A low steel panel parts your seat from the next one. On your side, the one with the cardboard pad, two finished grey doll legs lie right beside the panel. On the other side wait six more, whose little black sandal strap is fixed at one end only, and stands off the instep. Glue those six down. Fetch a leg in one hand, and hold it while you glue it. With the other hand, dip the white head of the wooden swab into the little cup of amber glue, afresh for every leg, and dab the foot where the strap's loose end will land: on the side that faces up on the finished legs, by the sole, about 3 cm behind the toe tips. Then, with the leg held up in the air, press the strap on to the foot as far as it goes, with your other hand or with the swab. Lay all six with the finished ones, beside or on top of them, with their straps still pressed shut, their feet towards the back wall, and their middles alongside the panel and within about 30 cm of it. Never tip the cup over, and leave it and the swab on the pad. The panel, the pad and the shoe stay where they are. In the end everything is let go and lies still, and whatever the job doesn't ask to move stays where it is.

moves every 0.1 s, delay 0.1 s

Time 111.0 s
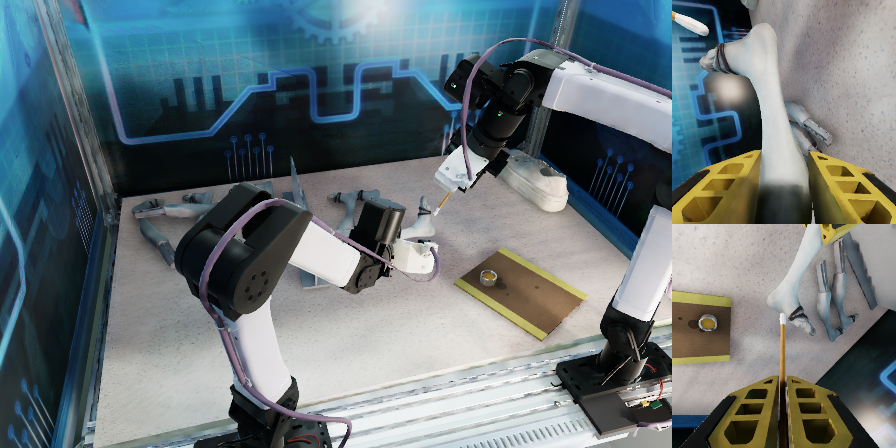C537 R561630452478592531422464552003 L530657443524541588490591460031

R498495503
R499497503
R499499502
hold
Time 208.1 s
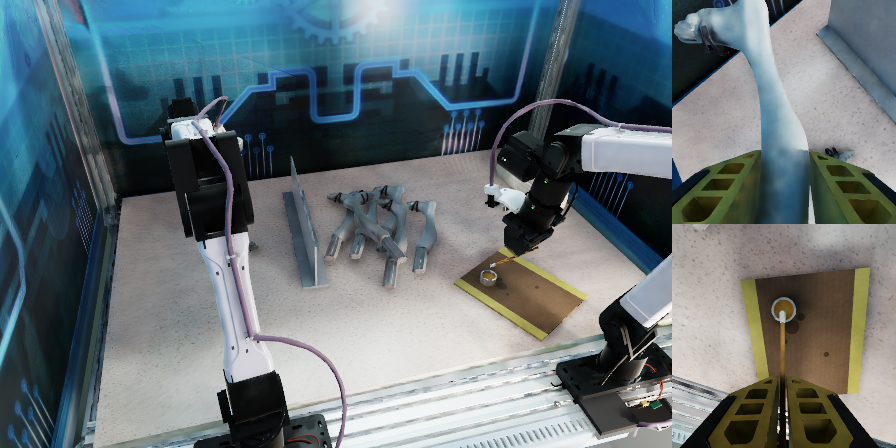C537 R592661441488598515580500560003 L448654481505581559590522463031

R483469490505476507498 L554466428486526519490
R477468489504466505498 L553469426488527519490
R474466487504459505498 L553472424488528519490
R471467485504455505498 L550476421489530519490
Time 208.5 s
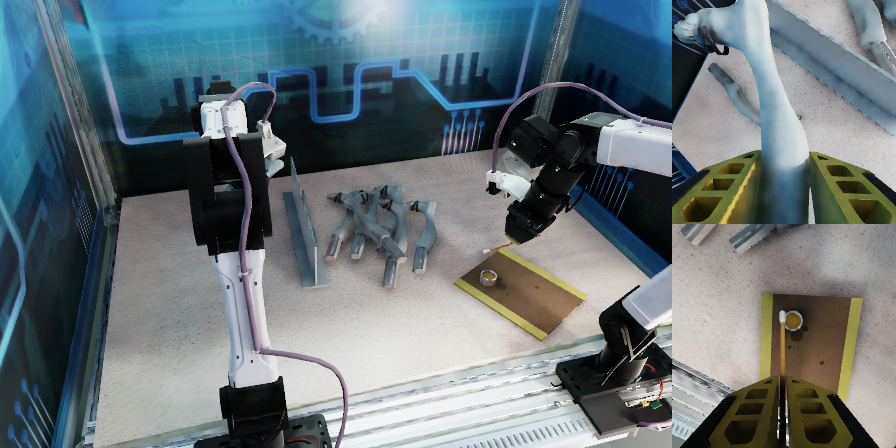C537 R588653440479596519567500574003 L466644464504587548573530439031

R470468483504453505498 L546479420490531519490
R467469481505452506498 L543485417490533519490
R465468481506451507498 L540489416491534520490
R463470479507451508498 L538496418492537520490
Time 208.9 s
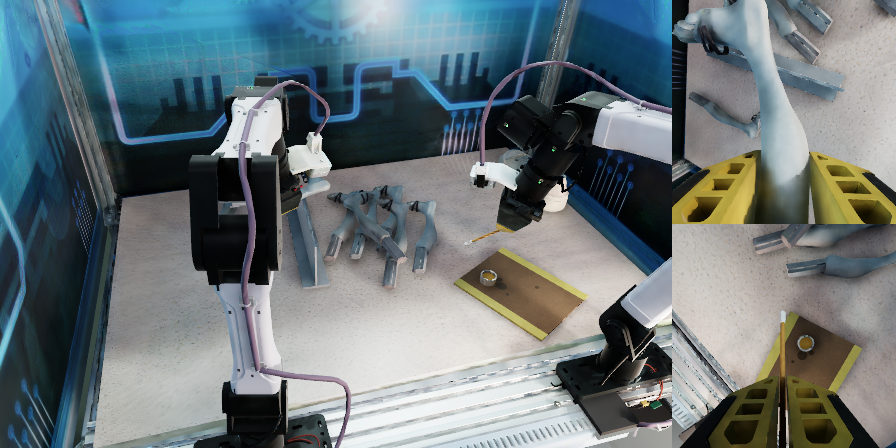C537 R579644438470594513530497595003 L484637444504591541544536417031

R461470478507451509498 L534502419493539521490
R462473477507452510498 L527507426495537520490
R463475477507452510498 L521510432496535518490
R466480478506452509498 L514513442498529515490
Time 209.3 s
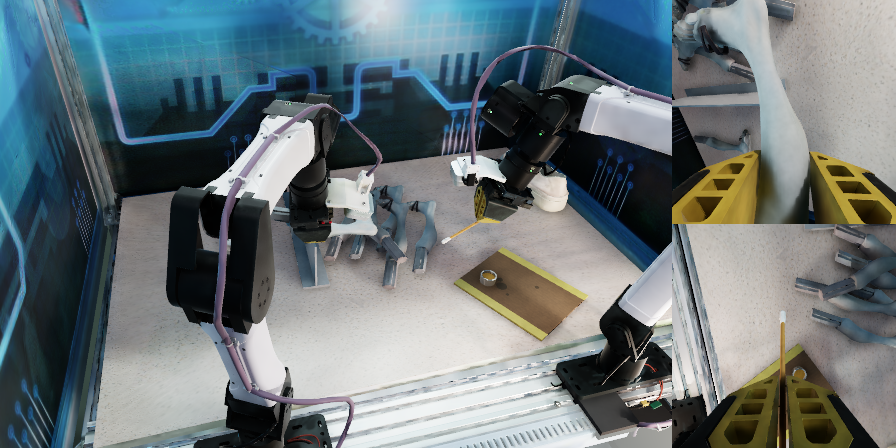C537 R567638435461592503486490599003 L499638422505593536502536407031

R467483478506452509498 L510514450499525513490
R470487479506454508498 L509519463498514510490
R473489480506456508498 L509522474497506507490
R473492482506461509498 L502516485497501505490
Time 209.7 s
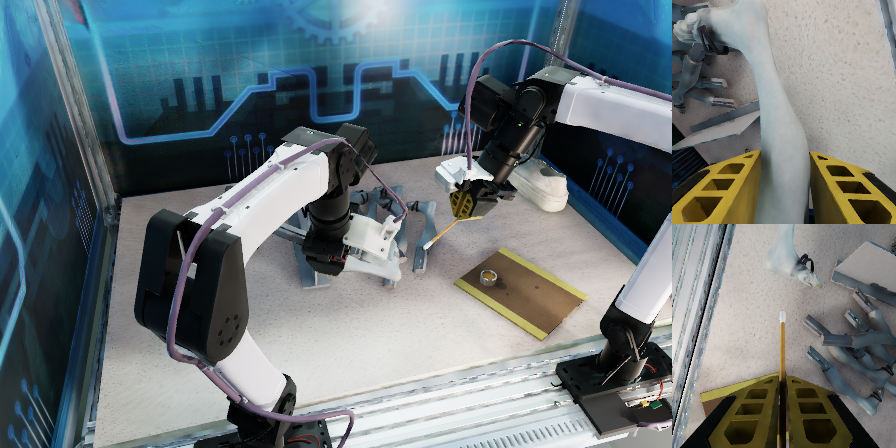C537 R558635432458590492447483583003 L506643409505594533475533409031

R473494484505466509498 L497508492499498503490
R479502487503477506498 L495501498501497502490
R482506491502487504498 L495501498
R488502493501493504498 L495501497
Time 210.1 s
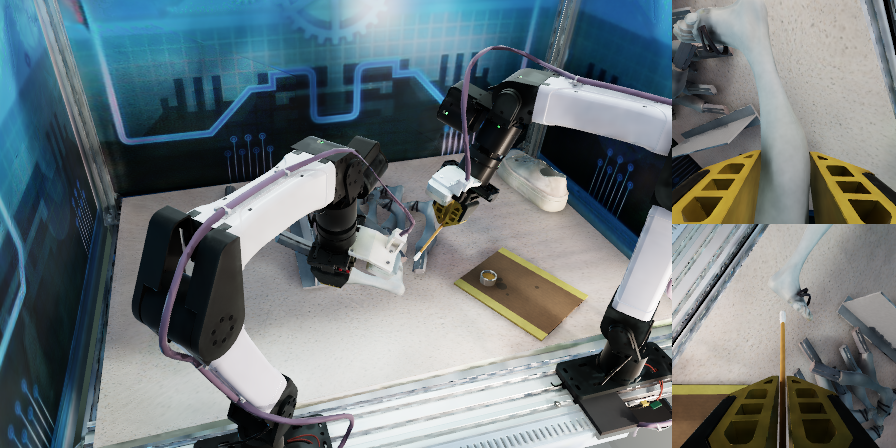C537 R551638430459590484427478564003 L507645407503595531474531409031

R491499493500496504498 L496501497
R494498493499497503498 L496501497
R496499493499497503498 L497500497
R496499492499497503498 L497500497
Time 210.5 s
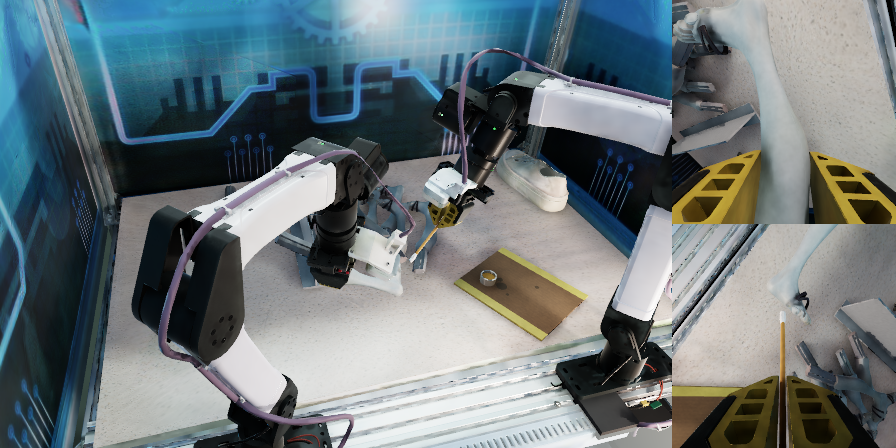C537 R550638430458590484426477563003 L506646407501595532474531408031

R496499492499497503498 L498499498
R497498492499497502498 L499498498
R498496494499498502498 L500498499
R499496496
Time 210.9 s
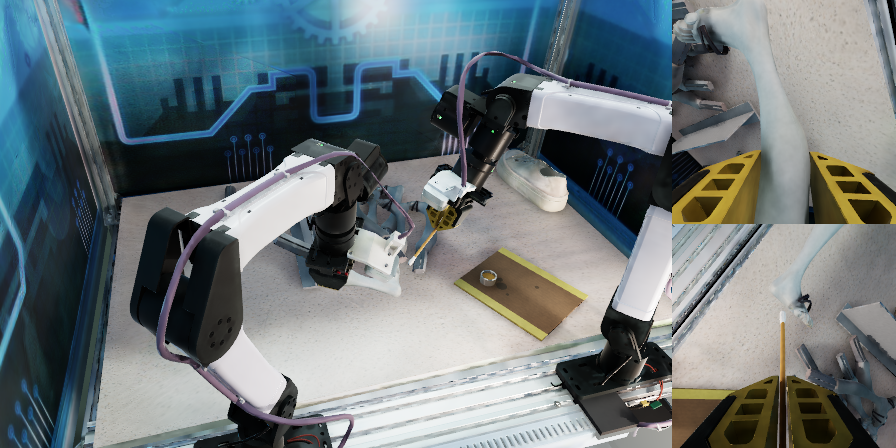C537 R549639429458589483425476561003 L506646407501595532474531408031

R500497498
R500497499
R500497499
R501498500
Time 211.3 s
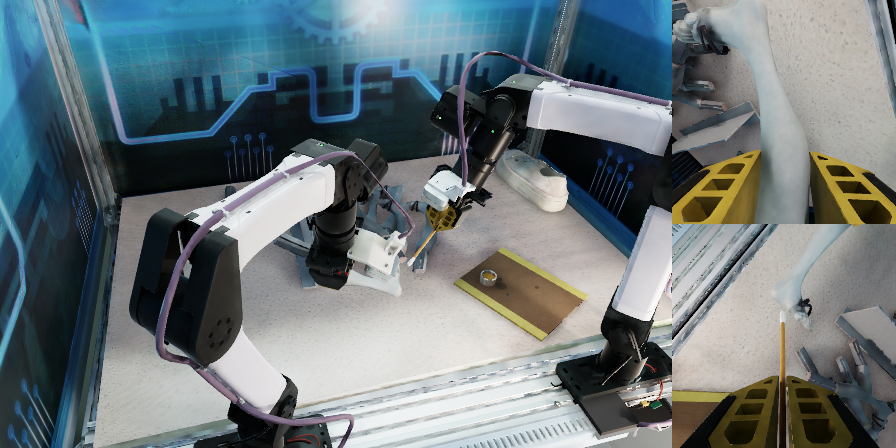C537 R549638428458589482424476561003 L506646407501595532474531409031

R501498500
R501498500
R501498500
R501498500
R501498500
R501498500
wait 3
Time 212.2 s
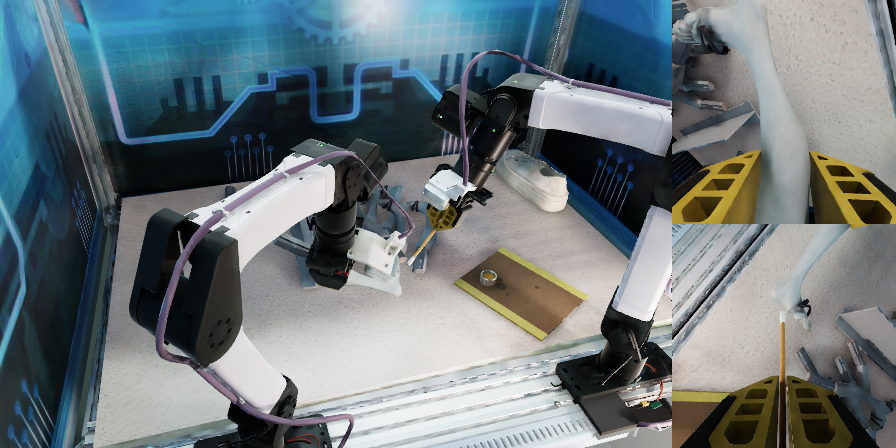C537 R549638428457589482424476561003 L506646407501595532474531409031

hold
R498502500
R496505500
R493508499
R491511499
R492511501
R492511504
R493511506
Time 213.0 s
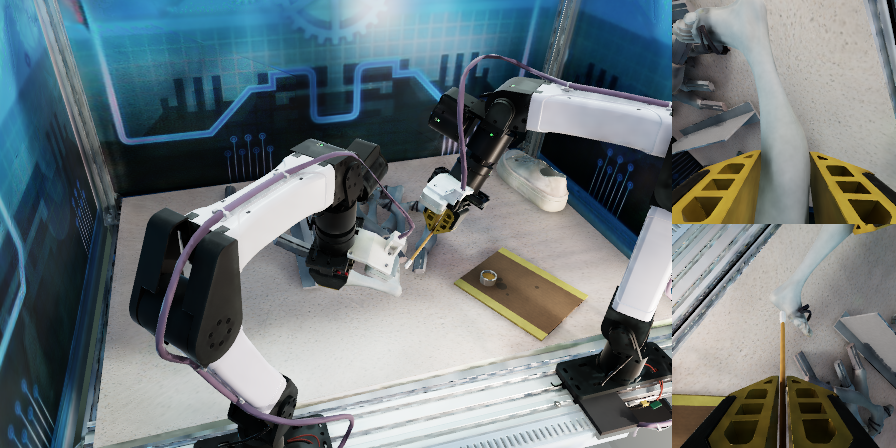C537 R547639427456588482424474559003 L506646407501595532474531409031

R493513506
R493515506498502498498
R493517506498502497498
R494517505498502497498
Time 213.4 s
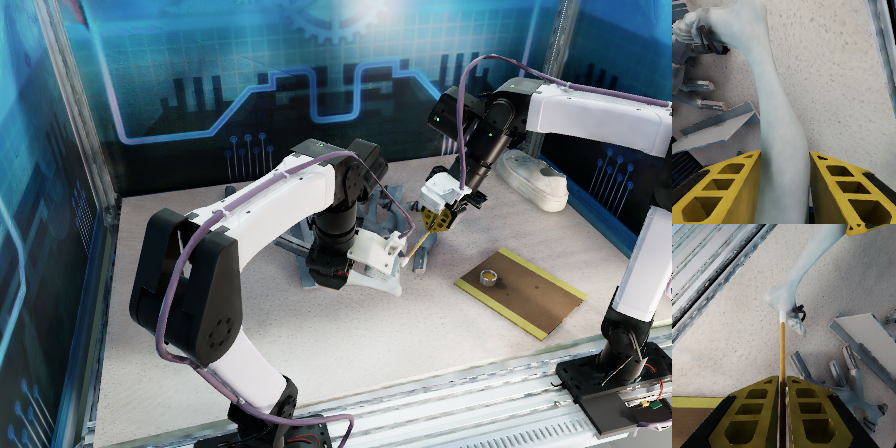C537 R546639428455588483424472559003 L506646407501595532474531409031

R495516505498502497498
R496515504497502497498
R496514504497502497498
R496514504497502496498
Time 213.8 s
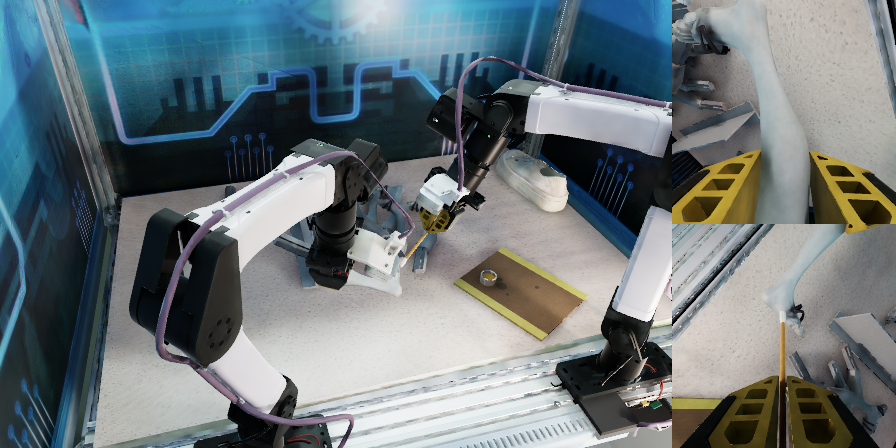C537 R545639428454587483424472559003 L506646407501595532474531409031

R496514504497502496498
R497511503498502497498
R498505502
R499501502
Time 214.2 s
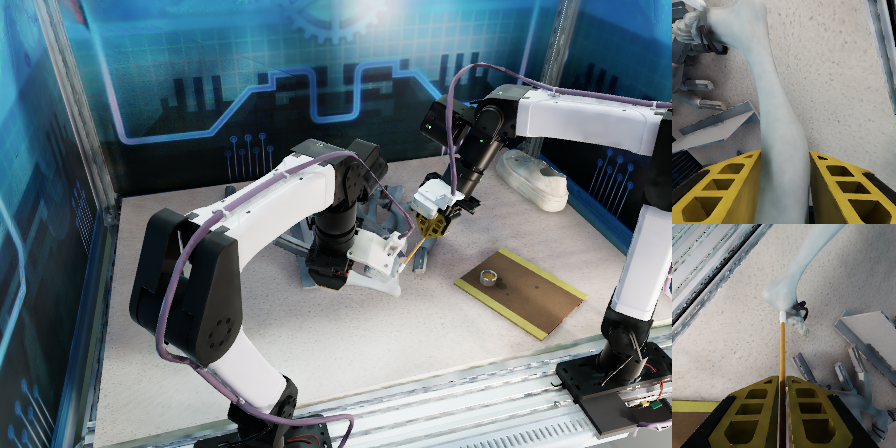C537 R545643429457588481424476560003 L506646406501595532474531408031

hold
hold
hold
hold
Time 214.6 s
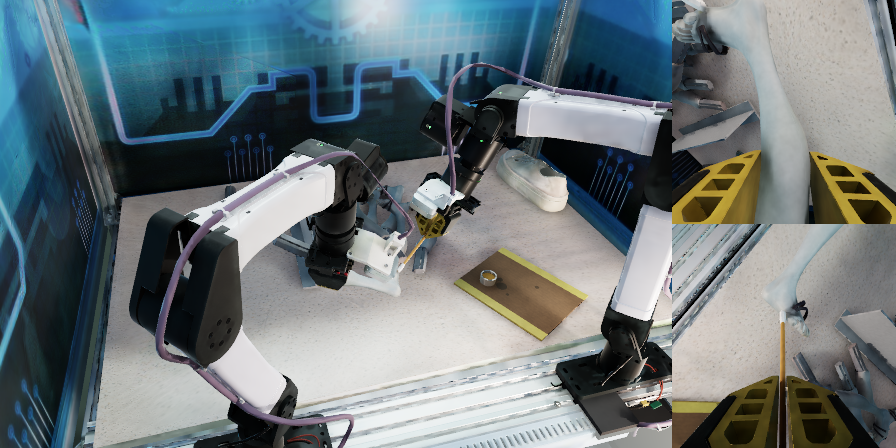C537 R545643429457588482424476561003 L506646406500595532474531408031

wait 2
R499502502
R498503503
R498502502
R499502502
R499501502
hold
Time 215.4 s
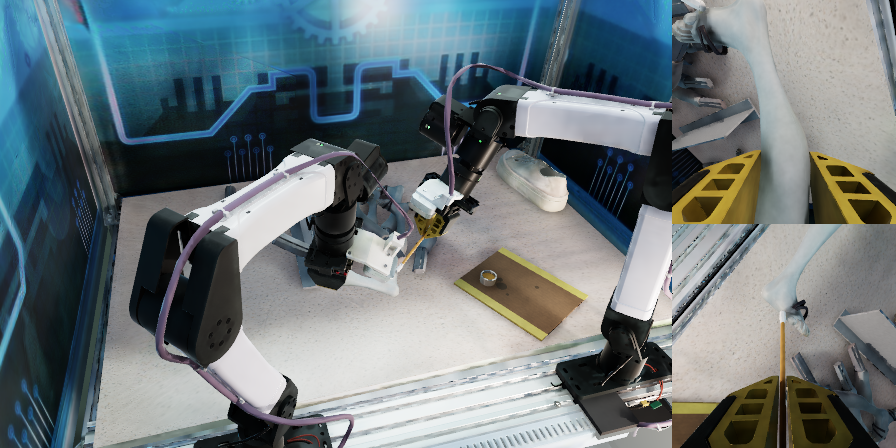C537 R544643429457588482424476561003 L505646406499595532474531408031

R499501502
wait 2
L502499501
L502499501
L502499501
L502499501
L502499501
L502499501
R506490497 L502499501
R512481493 L502499501
R516475491 L502499501
R520470489 L502499501
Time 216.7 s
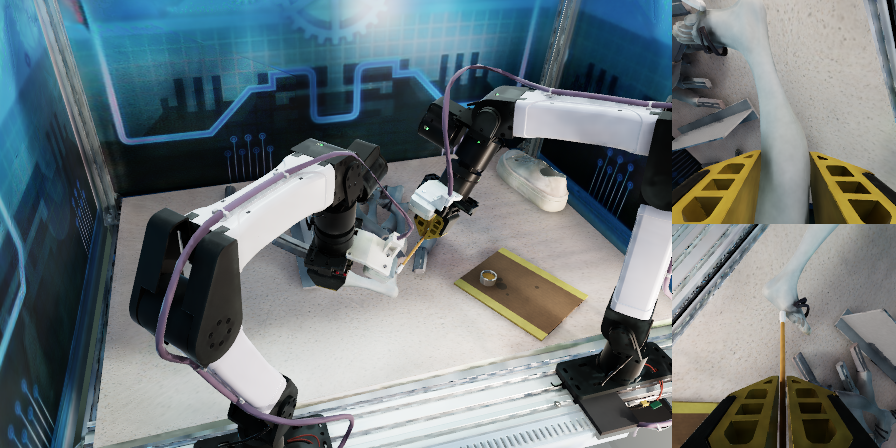C537 R544643429458589481424477561003 L505646406500595532474531408031

R508470491500500500498
R494471494499499500498 L498502501
R481479496 L496503500
R474493494495500496498 L494504500500499503490
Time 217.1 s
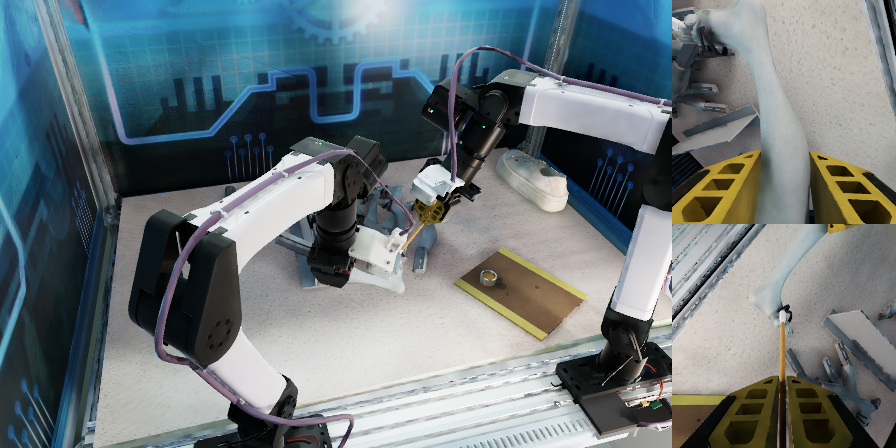C537 R542635431454588485425471560003 L507645407504594533475532409031

R473508497495500496498 L494504499500500503490
R473510502496501498498 L494504499500500503490
R482514501497501499498 L495504499499500503490
R488516499 L495504499499500503490
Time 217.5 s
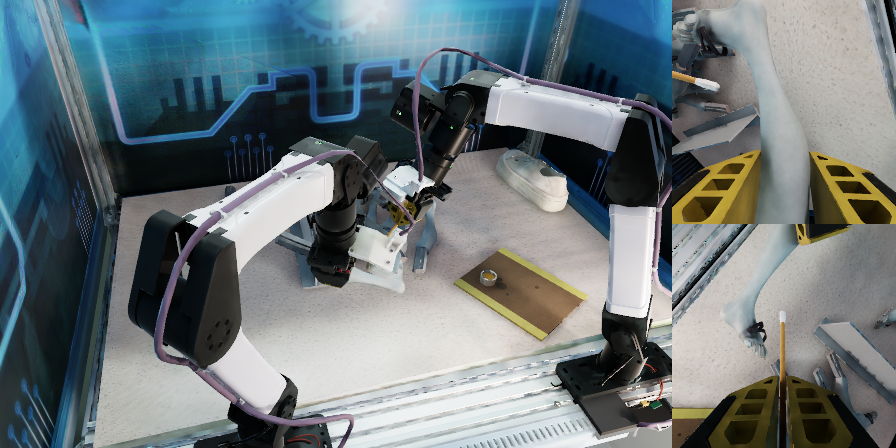C537 R532639432457589483424475560003 L507645407504594533475533409031

R497513493 L496504499
R504514490 L497504498
R506508490497500499498 L497504498
R505498491 L497503499
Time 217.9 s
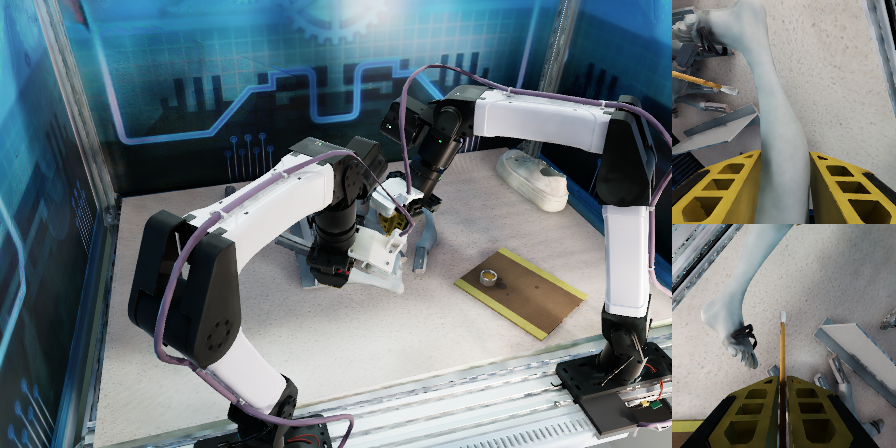C537 R529645433458589483424476561003 L507645407503594533474532409031

R504492492 L498502499
R505492491
R506493491
R506493491
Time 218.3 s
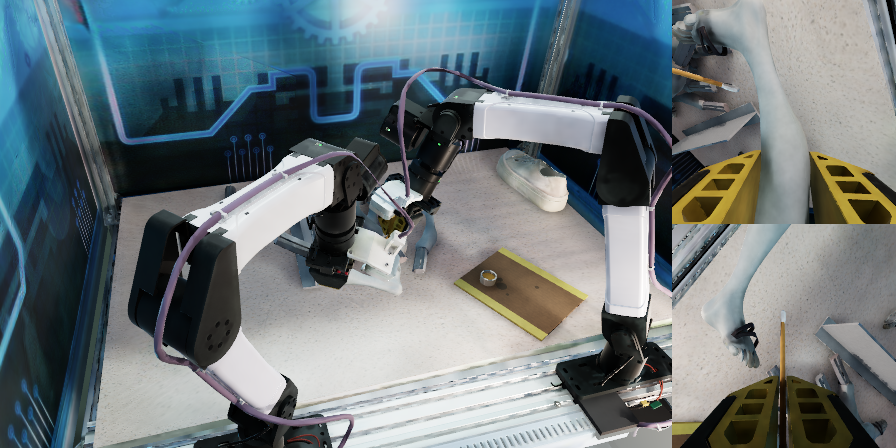C537 R529646433458589483425476561003 L506645407502594533474532409031

R506493492
R506493492
R505492493
R503495495
R502498496
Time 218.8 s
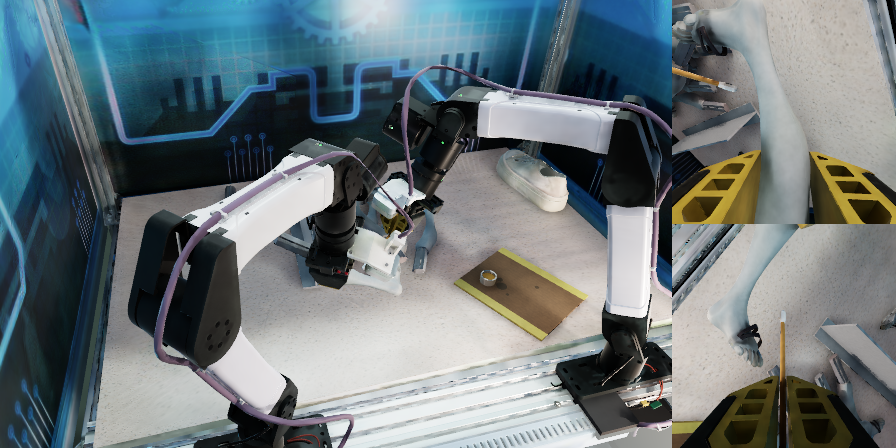C537 R530644432457589484425474561003 L506645407502594533474532409031

R502501496
R501502497
R501502498
hold
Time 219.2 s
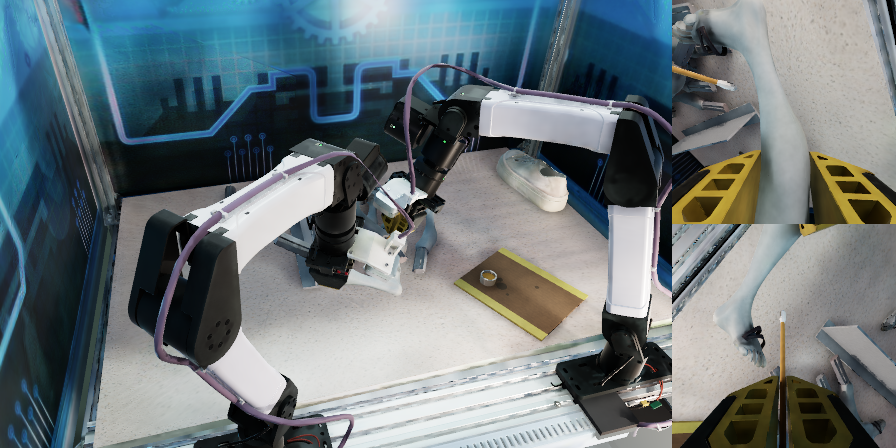C537 R530644431457588483425475561003 L506646407502595533474532409031

hold
hold
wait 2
R506501500
R512502499
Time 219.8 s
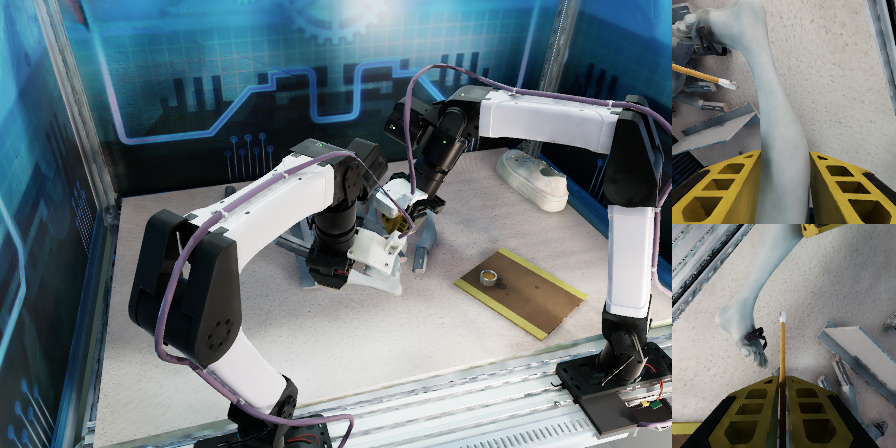C537 R530644430457588482424476561003 L506646407502595532474532409031

R514501499
R512496500502499503498
R510493502502499503498
R510495503502499503498
